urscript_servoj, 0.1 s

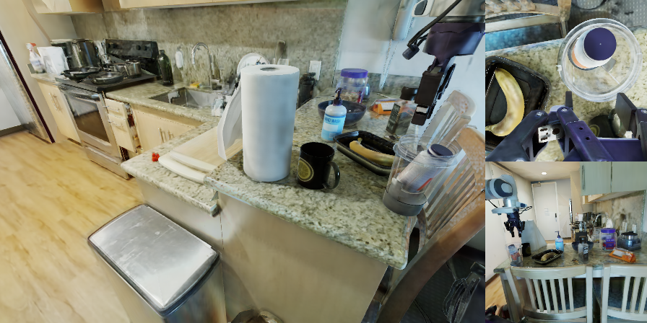R joints 7 -27 -2 -133 0 105 -4, 407 39 208, -2 2 -100, -14 99 2, 48. Camera 266 594 381, 69 -51 -52, -60 -80 -2
servoj([0.1291, -0.4745, -0.0379, -2.3135, 0.0035, 1.8362, -0.0646])
rq_move(116)

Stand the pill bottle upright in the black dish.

servoj([0.1382, -0.5313, -0.0281, -2.3722, -0.0056, 1.8506, -0.0695])
rq_move(118)
